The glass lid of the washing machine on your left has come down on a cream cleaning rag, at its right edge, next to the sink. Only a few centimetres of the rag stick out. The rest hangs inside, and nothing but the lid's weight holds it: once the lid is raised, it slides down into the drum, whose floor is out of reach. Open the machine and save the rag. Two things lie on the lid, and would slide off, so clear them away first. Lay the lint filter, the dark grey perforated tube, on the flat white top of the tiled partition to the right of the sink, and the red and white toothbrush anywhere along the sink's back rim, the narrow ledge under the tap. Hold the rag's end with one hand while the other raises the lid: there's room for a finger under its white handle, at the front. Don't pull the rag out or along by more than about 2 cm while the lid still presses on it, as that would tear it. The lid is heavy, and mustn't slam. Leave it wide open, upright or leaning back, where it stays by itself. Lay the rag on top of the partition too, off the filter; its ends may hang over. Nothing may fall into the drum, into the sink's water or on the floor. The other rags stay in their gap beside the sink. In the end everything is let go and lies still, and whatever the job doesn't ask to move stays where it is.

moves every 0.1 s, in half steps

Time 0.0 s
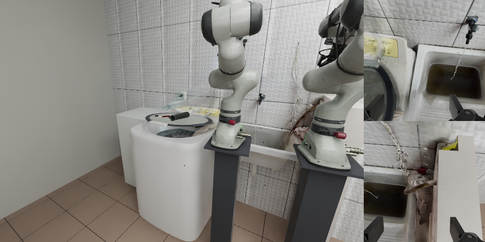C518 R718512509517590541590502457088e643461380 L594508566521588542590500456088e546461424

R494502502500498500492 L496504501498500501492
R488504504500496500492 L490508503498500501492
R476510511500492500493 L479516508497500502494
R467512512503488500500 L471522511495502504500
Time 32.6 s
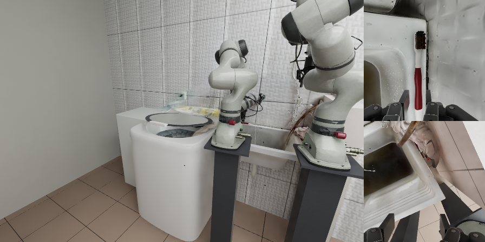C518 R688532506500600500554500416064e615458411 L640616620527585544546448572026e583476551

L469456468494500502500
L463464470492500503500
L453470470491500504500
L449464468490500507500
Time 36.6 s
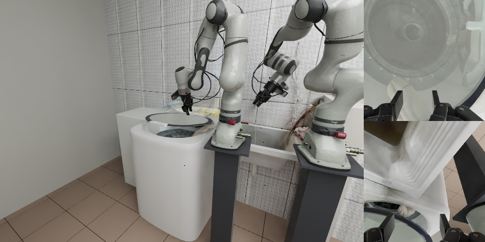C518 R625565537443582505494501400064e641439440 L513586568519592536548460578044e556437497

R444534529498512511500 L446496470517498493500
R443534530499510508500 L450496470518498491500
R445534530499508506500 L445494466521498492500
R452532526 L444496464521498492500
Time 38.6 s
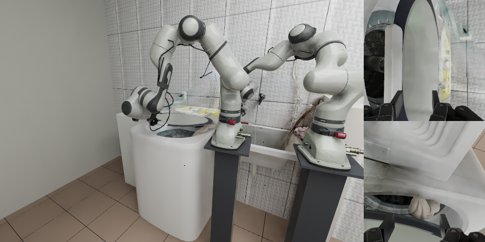C518 R571599559440579513479499402064e669470503 L462582532533537587520407532044e510459480

R470534513 L467530482527496485500
R482522509 L476534495522498489500
R490514507 L484534502515498494500
R495508504 L490524503509500496500
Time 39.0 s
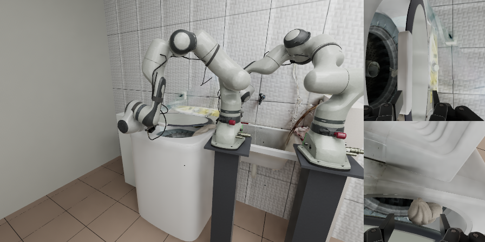C518 R566604561440579513479500402064e665476506 L458589530534520592511402517044e499474474

R498504501 L494518505
L494518502503500498500
L498518504
L497516502
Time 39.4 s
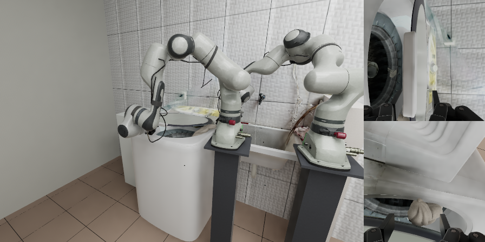C518 R566604561440579513479500402064e665476506 L457592530534517592509402515044e496478473

L497514502
L498514504
L498518504
L498514504
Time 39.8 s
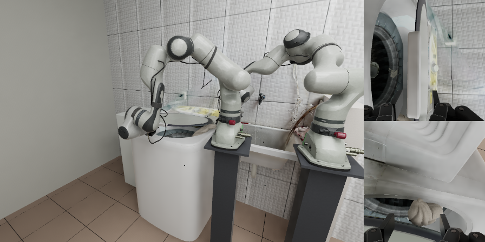C518 R566604561440579513479500402064e665476506 L458594531534517593509401514044e496480473

L497508502
L496504501
L496502501
L498504501
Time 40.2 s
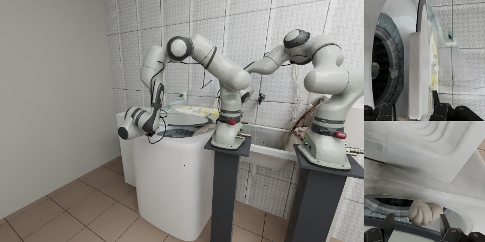C518 R566604561440579513479500402064e665476506 L457594531534517593510402514044e495480473

hold
hold
hold
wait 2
R496506501 L502502506
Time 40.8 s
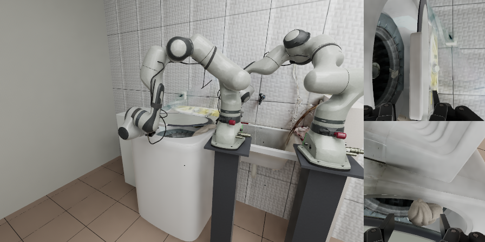C518 R566604561440579513479500402064e665477507 L457595531534517593509402515044e495480474

R494510502500502500500 L507504512
R485522503 L515508527
R479528505 L522512536
R476532508 L522510536
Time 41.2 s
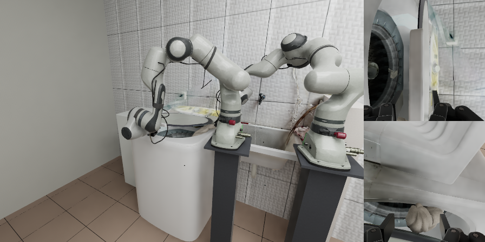C518 R562609561440579513478500402064e663481509 L460597537534517592509401515044e495480475

R480528507 L519504529
R486516505 L512498516
R491510504 L510496513
R492510503 L511498514
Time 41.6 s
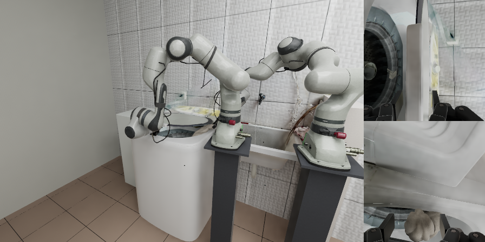C518 R560613562440579513478500403064e660485510 L463597541534517593509401515044e496479477

R491512502 L509500516
R492512503 L510500513
R494504502 L506498508
R494504502 L506496508
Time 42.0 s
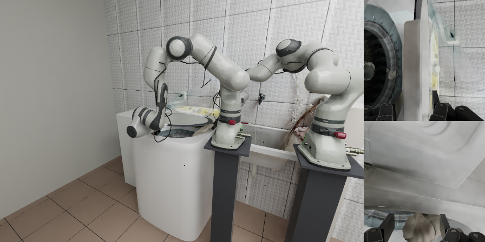C518 R558615563440579513478500402064e659487511 L464597543534517592509402515044e496479478

R494506502 L507496510
R497506502500500500460 L506498508
R498502501500500500460 L504500502
R500498500500500500460
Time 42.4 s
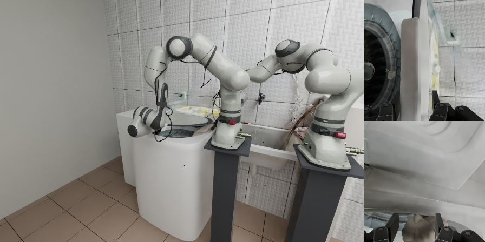C518 R558616563440579513478500402048e658488511 L465597544534517592509402515044e496478479

R500496500500500500460
R500496500500500500460
R501496502500500500466
R499496498500500500472
